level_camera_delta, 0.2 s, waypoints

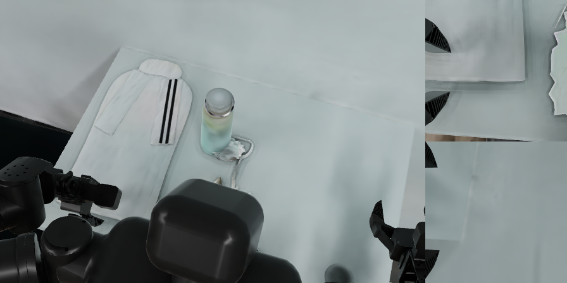R 411 1053 487, 7 25 96, 100 -2 -7, 94. L -278 1222 541, 25 96 15, -24 21 -95, 51. Camera 2011, 0 86 52, 100 0 0

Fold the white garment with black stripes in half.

L501503498500500500499
